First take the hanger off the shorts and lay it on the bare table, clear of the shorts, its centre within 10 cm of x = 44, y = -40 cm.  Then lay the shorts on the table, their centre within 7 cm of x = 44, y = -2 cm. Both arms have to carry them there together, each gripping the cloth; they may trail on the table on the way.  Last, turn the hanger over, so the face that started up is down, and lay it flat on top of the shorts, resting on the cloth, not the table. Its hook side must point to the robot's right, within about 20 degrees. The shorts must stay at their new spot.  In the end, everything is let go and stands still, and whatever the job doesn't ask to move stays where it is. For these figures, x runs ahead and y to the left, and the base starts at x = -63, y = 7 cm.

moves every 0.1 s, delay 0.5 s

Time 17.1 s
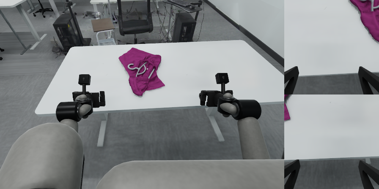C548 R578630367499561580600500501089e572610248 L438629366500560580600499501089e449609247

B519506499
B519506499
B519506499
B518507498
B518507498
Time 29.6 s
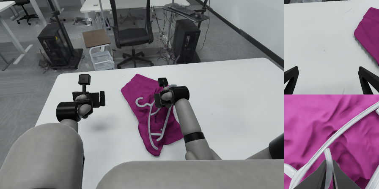C548 R519649375479581554597511521005e546607271 L438629366500560580600499501089e449608247

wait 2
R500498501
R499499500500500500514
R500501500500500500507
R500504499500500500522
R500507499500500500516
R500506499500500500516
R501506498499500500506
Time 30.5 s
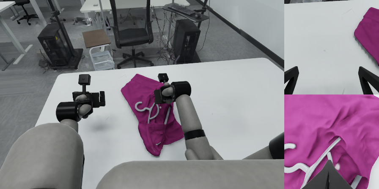C548 R518644375478581555597512521001e546606272 L438629366500560580600499501089e449608247

R501503498
hold
hold
hold
R501508497
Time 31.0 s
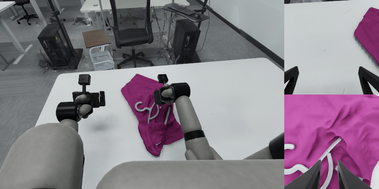C548 R518646375478581555597511521026e546606271 L438629366500560580600499501089e449608247

R500515495
R500525492
R500529492
R500523496
R501515499
R501506502
R500503502
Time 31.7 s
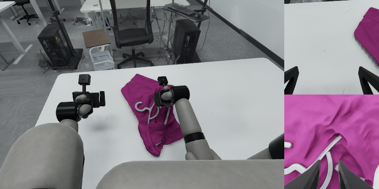C548 R518650374478580555597511521027e546607270 L438629366500560580600499501089e449608247

R501501502501499500473
R501499502501499500473
R501499501500500500486e497499500
R502499500500500499491
R502498501500500499491
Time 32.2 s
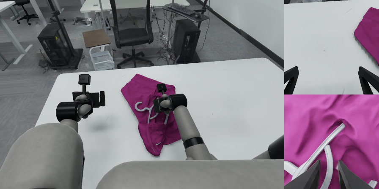C548 R517659373478581554597512522027e546608268 L438629366500560580600499501089e449608247

R501499500500500500491
hold
hold
hold
hold
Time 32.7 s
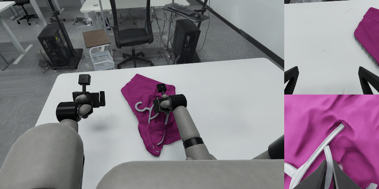C548 R518659373478580555597511522010e546608269 L438629366500560580600499501089e449609247

hold
hold
hold
R500491500
R500484500
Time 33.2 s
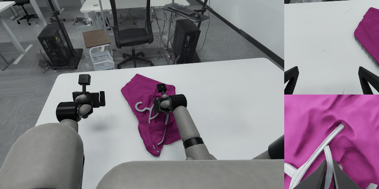C548 R518660373478580555597511523010e546608268 L438629366500560580600499501089e449609247

R499468501
R498457502
R496461502
R496470503
R497484502
R497491502
R497494502
R497494502
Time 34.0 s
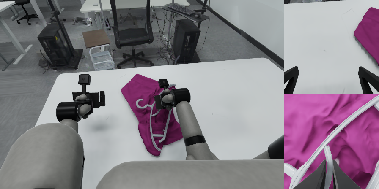C548 R519650372478581554597511521010e546608268 L438629366500560580600499501089e449609247

R497494502
R498495502
R498497501
R499498500
hold
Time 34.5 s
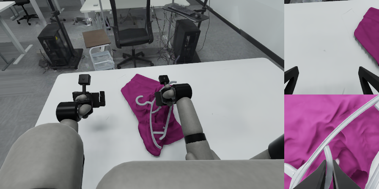C548 R519645373478581554597511521010e546607269 L438629366500560580600499501089e449609247

hold
hold
hold
B501496501
B502491502
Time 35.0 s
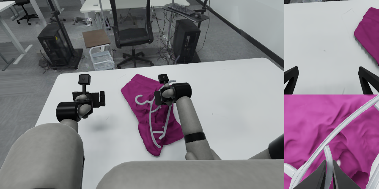C548 R518644373478581555597511522010e546607270 L438629366500560580600499501089e450609247

B503486502
B504483503
B504482503
B504481503
B504481504
B504481504
B504481504
B504481504
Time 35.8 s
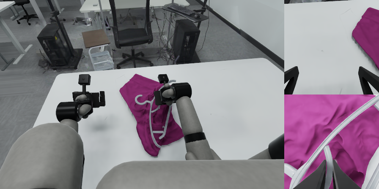C548 R518644373478581555597511522010e546607270 L438629366500560580600499501089e449609247

B504481503
B504481503
B504481503
B504481504
B504481504
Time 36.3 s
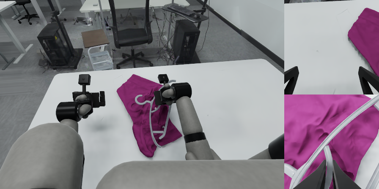C548 R518644373478581555597511522010e546607270 L438629366500560580600499501089e449609247

B504481504
B504482503
B504482503
B504482503
B504481504
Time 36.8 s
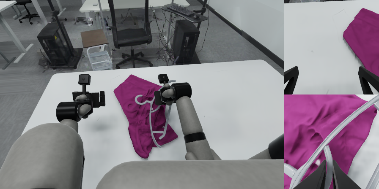C548 R518644373478581555597511522010e546607270 L438629366500560580600499501089e449609247

B504481504
B504481504
B505481503
B505481503
B504481503
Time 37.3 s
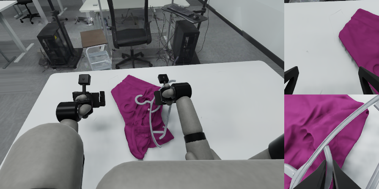C548 R518644373478581555597511522010e546607270 L438629366500560580600499501089e449609247

B504481504
B504481504
B504481504
B504481504
B504481503
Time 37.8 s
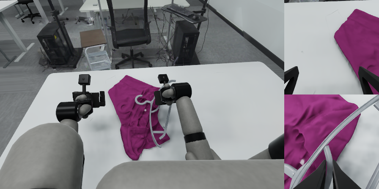C548 R518644373478581555597511522010e546607270 L438629366500560580600499501089e449609247

B504481503
B504481503
B504481504
B504481504
B504481504
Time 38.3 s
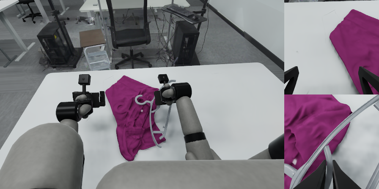C548 R518644373478581555597511522010e546607270 L438629366500560580600499501089e449609247

B504481503
B504481503
B503486502
B502491502
hold
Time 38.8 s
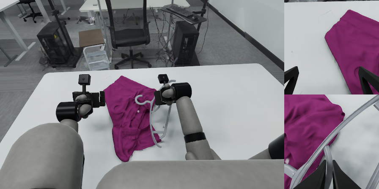C548 R518644373478581555597511522010e545607270 L438629366500560580600499501089e449609247

hold
hold
hold
R508499502
R516500503
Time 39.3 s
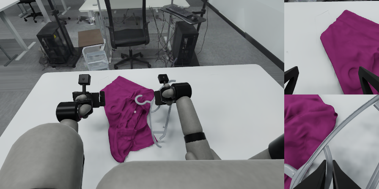C548 R518644373478581555597511522010e546607270 L438629366500560580600499501089e449609247

R535500506499501499491
R551501508499502498491
R561501511500502497491
R561501511500501498491
R562501511499501498491
R563502511499501498491
R562502511500501498491
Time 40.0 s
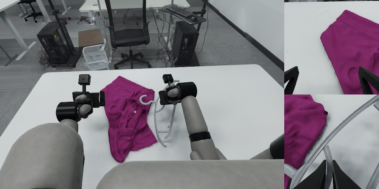C548 R527645374480582554597511520010e550607271 L438629366500560580600499501089e449608247

R563502512500501497491
R563501512500501497491
R564500512500502498491
R564500512500502498491
R564500512499501498491
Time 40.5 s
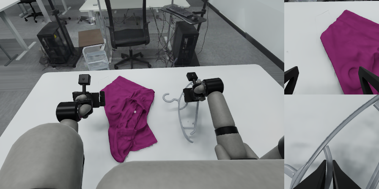C548 R558647379485583553598507516010e566604274 L438629366500560580600499501089e449608247

R556502511500501498491
R551504511
R529516507
R514526503500500500491
R503524502
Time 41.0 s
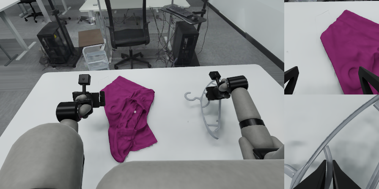C548 R590650384491585552599503513010e580597278 L438629366500560580600499501089e449608247

R497517502
R499506504
R501501504
R502500502500500499519
R502500501500500499519
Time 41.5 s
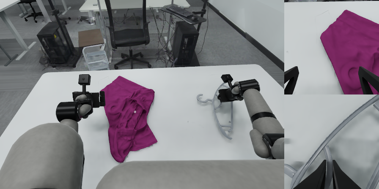C548 R607659386493585552599501511010e584590284 L438629366500560580600499501089e449608247

R501499501500500499517
R500498501
R500498501
hold
hold
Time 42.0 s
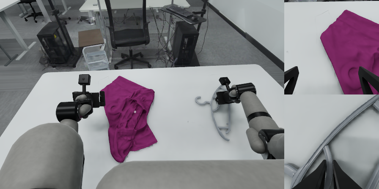C548 R607663387493585552599501512018e583589286 L438629366500560580600499501089e449609247

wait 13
R500492501
R501486501
R498474498
R498466494499500502500
R481474487499498505500
R466485479498496507500
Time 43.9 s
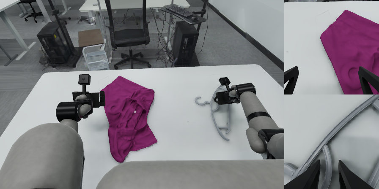C548 R607662387493585552599501512027e583589286 L438629366500560580600499501089e449609247

R449500469496495509500
R441507465496494511500
R438508465496493511506 Le494497500
R438507466497494511506 Le494496500
R436505467497494511506
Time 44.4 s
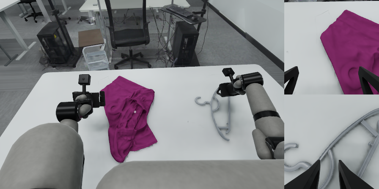C548 R603647387492583555599501513027e585592281 L438629366500560580600499501089e449608247

R439505466497494511500
R439504467497494511500
R440504467497494510500
R438503467497494511505
R439503467497494511505
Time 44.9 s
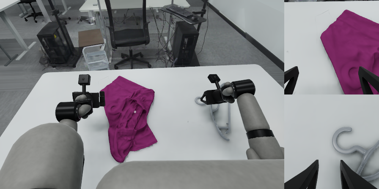C548 R575647373474583550596517522033e581602268 L438629366500560580600499501089e448608246

R440503467497494510505 L500505504498498498500
R439502466497494510500e485506481 L501511508497495496500
R440501467497494511500e486504481 L502523518493489491475
R442501468497494510500 L504531526491484487475
R450500474498495509505 L505531528491484487467
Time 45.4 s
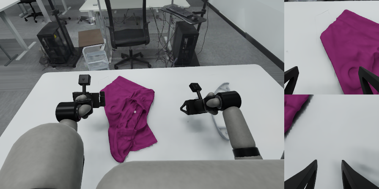C548 R546647358456578544589533532037e573609257 L438629366500560580600499501089e449608247

R457499478498496508505 L506525527492486488482
R473500485499498505500 L504516519495490491491
R482499489499498503500 L501508513497493495500e525494524
R491499494e503498499 L498501507499496498500e518497513
R496499497e505498500 L503499504
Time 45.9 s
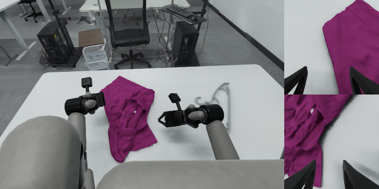C548 R517648342439571535579548539041e565612249 L438642372495569572598488518058e456609257

R498500498 L502497501
R499501498 L501498500
R499500498 L501498501
R499500498 L502498501
L500498500
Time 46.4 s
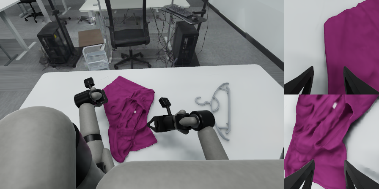C548 R506648337434567533574553541044e561613245 L438649379492575566593481532044e466607270

L500498500
L499498500
hold
hold
R499504501 L501503502
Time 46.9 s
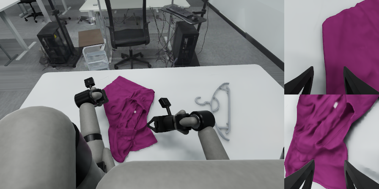C548 R506648337434567533574553541044e562612245 L439649379493575566593480532044e467607271

R498509502 L502509504
R497517503 L505518507
R496522504 L506525508
R498521502 L507521507e509496507
R499515501 L504514505e509497506
R499507502 L502507503
R499504501 L499504501
R499500501501500501460 L498503500500500501460
